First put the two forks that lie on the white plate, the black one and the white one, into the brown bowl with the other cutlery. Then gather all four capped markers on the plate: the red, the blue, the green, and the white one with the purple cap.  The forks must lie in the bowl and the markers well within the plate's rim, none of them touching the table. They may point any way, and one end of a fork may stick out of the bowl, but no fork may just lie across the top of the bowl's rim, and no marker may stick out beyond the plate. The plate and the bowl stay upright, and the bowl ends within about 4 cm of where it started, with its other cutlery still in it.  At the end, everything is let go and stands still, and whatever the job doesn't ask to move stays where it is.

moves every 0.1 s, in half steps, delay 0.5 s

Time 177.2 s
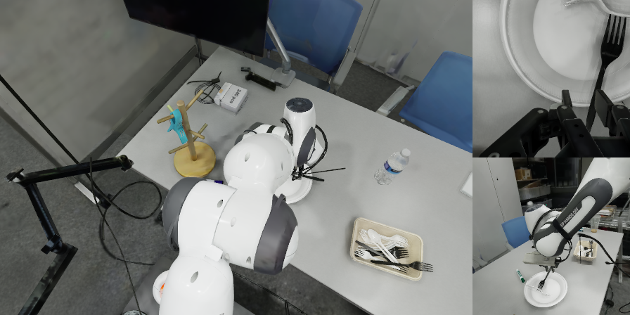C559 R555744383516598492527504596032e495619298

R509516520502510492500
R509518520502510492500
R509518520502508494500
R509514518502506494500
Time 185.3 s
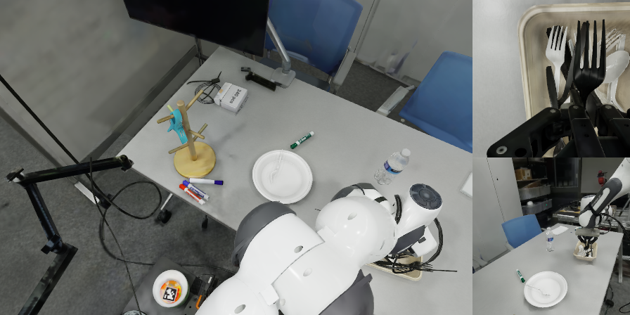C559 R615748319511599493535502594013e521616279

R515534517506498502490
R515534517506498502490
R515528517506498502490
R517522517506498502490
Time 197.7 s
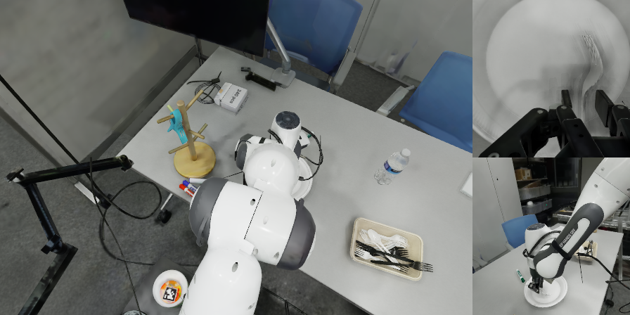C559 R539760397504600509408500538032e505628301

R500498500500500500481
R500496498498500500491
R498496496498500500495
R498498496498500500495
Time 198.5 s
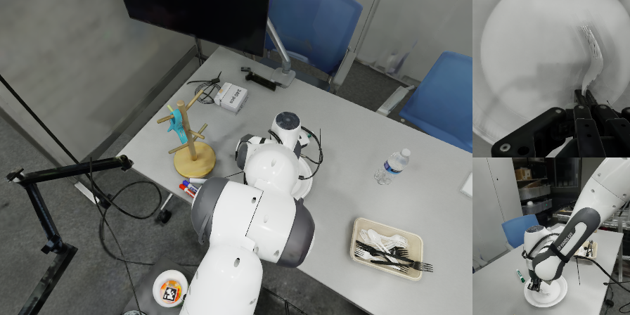C559 R540762400504599510407500537005e505630302

R500496498
R500482498
R500466498
R508420488500514502495
R515376479500526504495
R540368452500540506495
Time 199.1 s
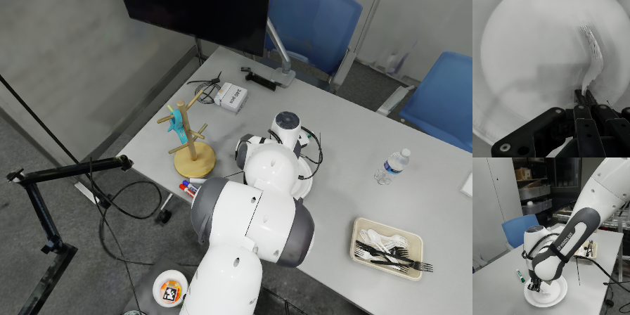C559 R540762399504599509407501537005e505630302

R557376424500550508495
R564416409500550508495
R562454402500548508495
R554478408500544508495
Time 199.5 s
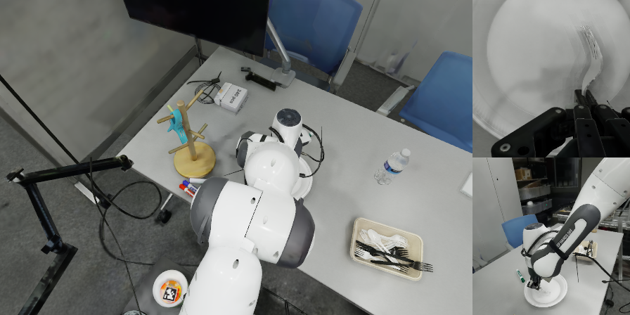C559 R542756400505599509408501540005e505626300

R548494414500542508495
R547496420500542508495
R547496424502542506495
R549494424502542506495
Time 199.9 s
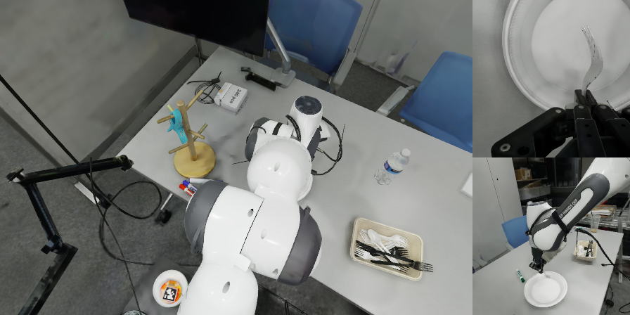C559 R554740391505600508419500559005e505618293

R551492424502542506495
R551492426502542506495
R551492426502542506495
R551492426502540506495
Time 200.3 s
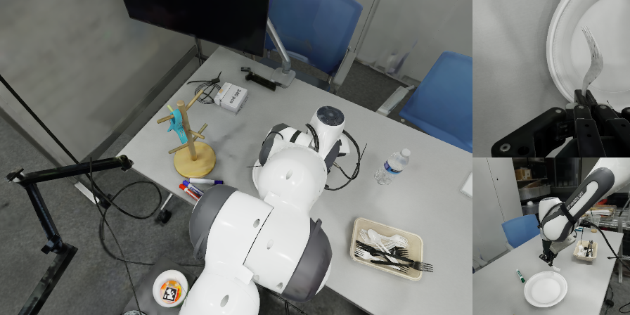C559 R565740380504600505431499573005e507615289

R549492428502540506495
R551492428502542506495
R551492428502542506495
R551492430502542504495
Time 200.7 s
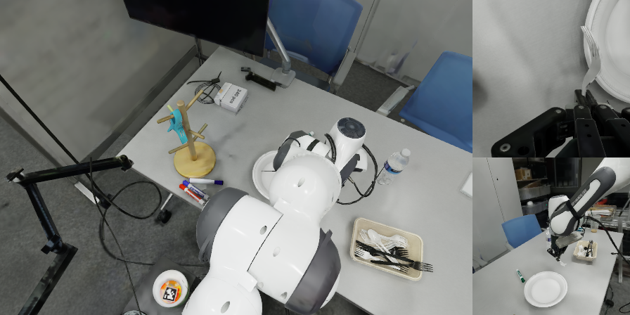C559 R575740369504600504446498584005e510614286

R551494430502542504495
R551494432502542504495
R551494434502542506495
R555494434502542506495
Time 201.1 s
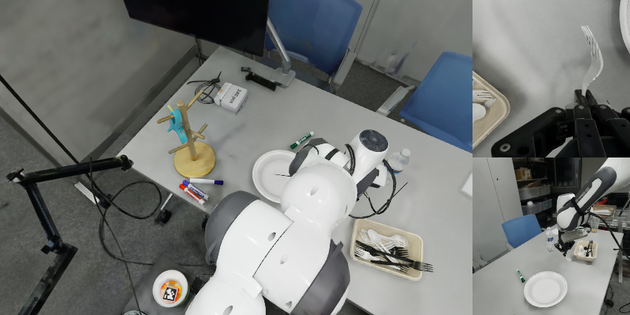C559 R586740358503600503462498592005e513613284

R559496438502542504495
R561496440502542504495
R562504443502542504495
R564510445500542504495
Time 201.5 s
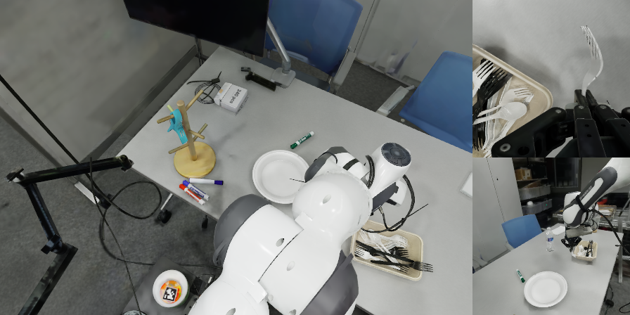C559 R596740347503600502479499598005e515613281

R566518445500540504495
R564534449500542504495
R562546451502542502495
R556554454502540502495
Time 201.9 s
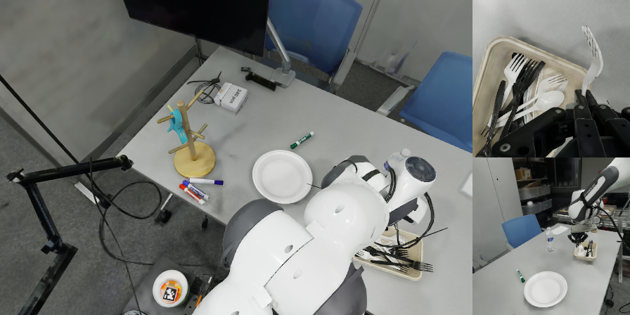C559 R606738336502600501497499600005e518613279

R543546468502532502495
R529550483502526500495
R516550497502520500495
R510550504502518500495
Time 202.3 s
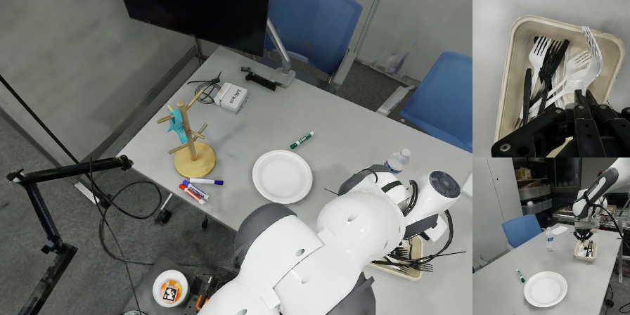C559 R615740326501600500515500599005e522616278

R510548504502516498495
R510542504504514496495
R512532506504512496495
R510526506504510496495
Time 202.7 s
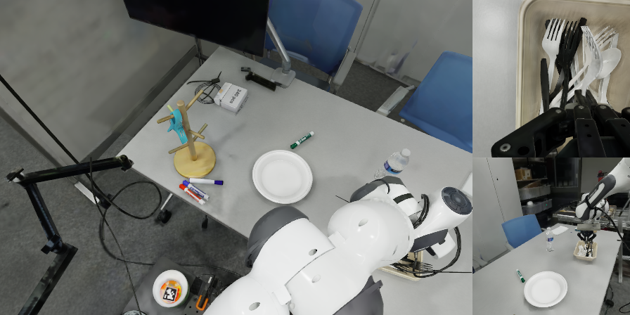C559 R619746320499600499526502596005e526620279

R508524506504508496495
R508526506504508496495
R506530506504508496495
R506530506504508496495
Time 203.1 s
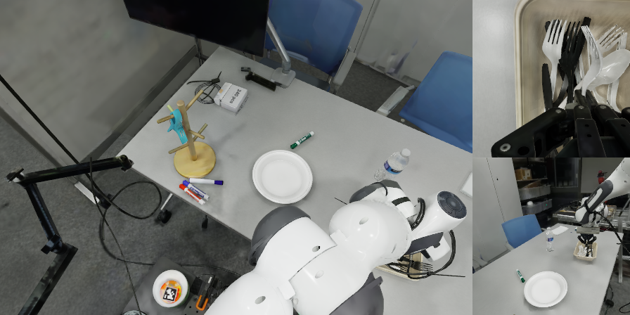C559 R619751319499600498530502595005e527622280

R506524506504508498495
R504518508504508498495
R506512510504508498495
R508510510504506496495
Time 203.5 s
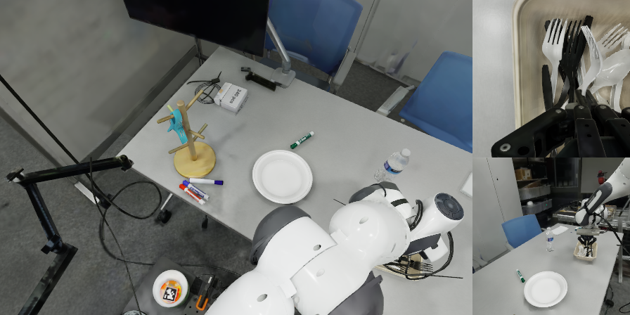C559 R619753319499600498530502595005e528624280

R506510510504506496495
R506510508504506498495
R502508506
R502506504
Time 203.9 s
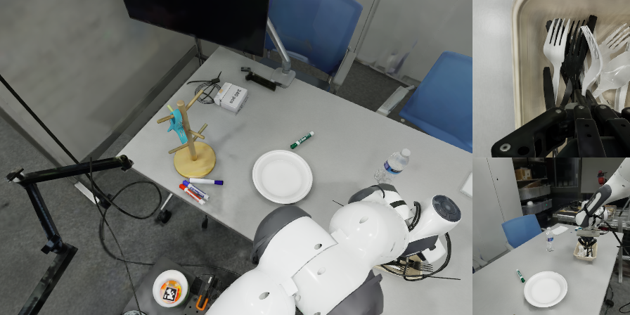C559 R619755319499600497530503595005e528624281

hold
hold
hold
hold
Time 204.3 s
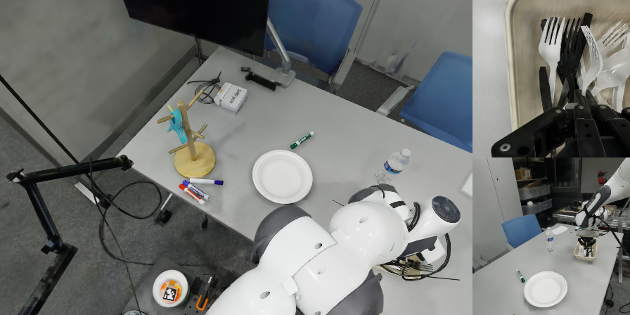C559 R619756320500600499533501594005e528625281

hold
hold
hold
hold
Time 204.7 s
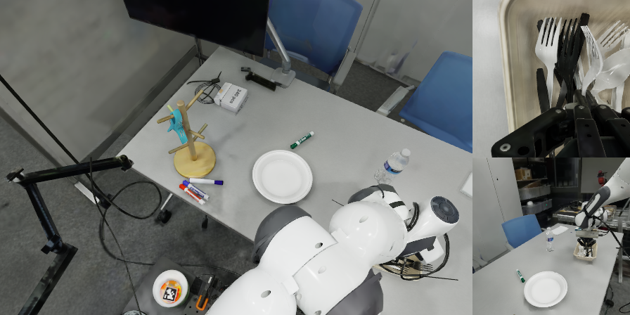C559 R620757320500600499533501594005e529625281

hold
R498498500500500500519
R498496500500500500519
R498494500500500500518
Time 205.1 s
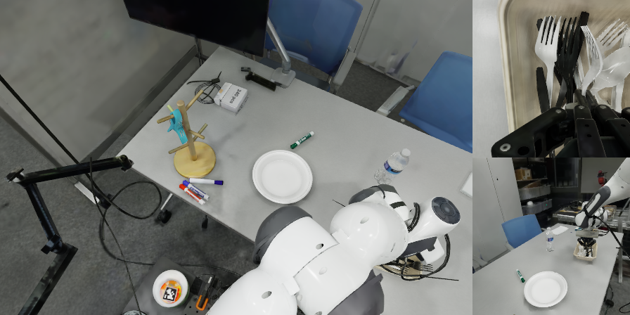C559 R620757320500600500534500594005e529625281

R498492500500500500509
R496452502500496500500
R494412506500494498500
R477402527502488498518
R456402542502482496518
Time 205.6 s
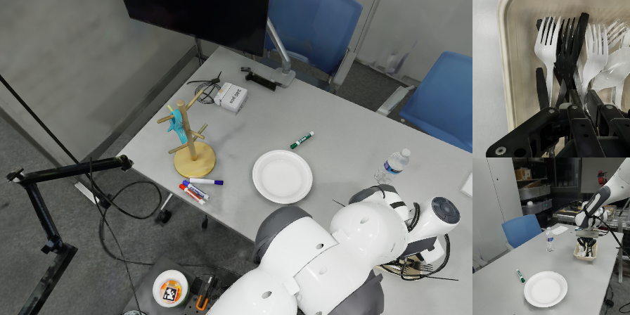C559 R620757320500600500534500594024e529625281

R442418552500476496515
R428446555498474496505
R424466557498472496500
R426478557500472496500
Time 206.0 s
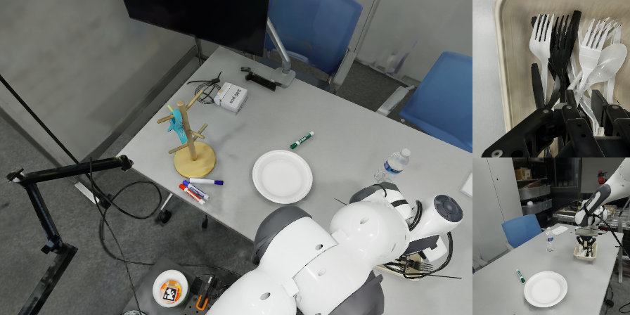C559 R621750323502600502533498594027e527623280

R431484559500474492500
R435488559500474490500
R435488559500474490500
R435490561500472490500
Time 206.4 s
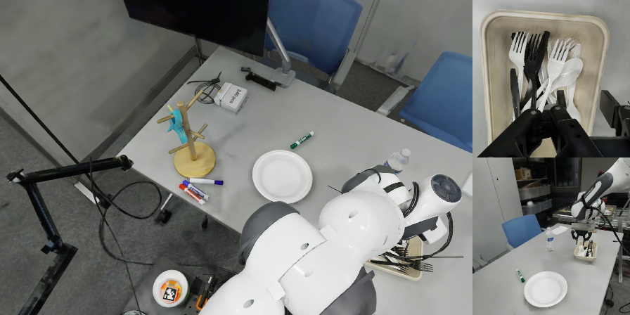C559 R615741335504600505523494597042e522618281

R437490561500472490500
R439488560500472490500
R441488560500474490500
R441490562500474488500
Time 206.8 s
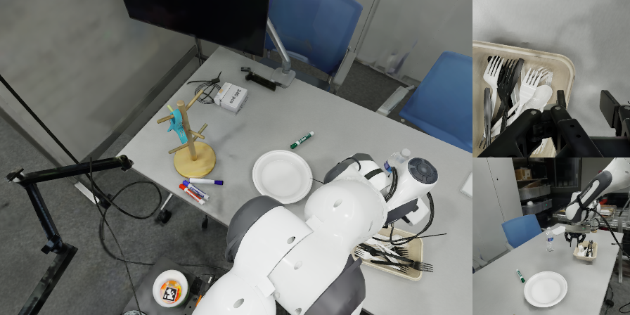C559 R606740347506600508512492599042e518617283

R443492562500474488500
R443494564498472488500
R443496566498472488500
R447498566498474488500
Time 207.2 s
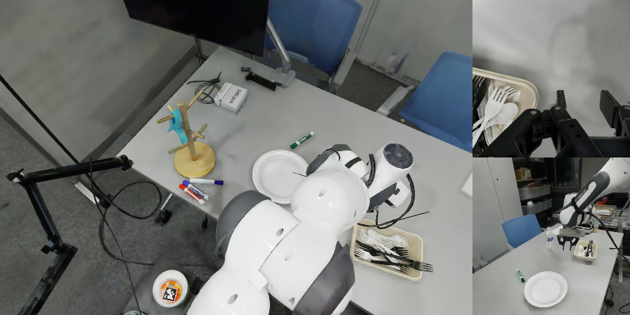C559 R598740360509599511500489599042e514617286

R451500570499474486500
R455502574499474486500
R459504578499474486500
R459504580501474486500
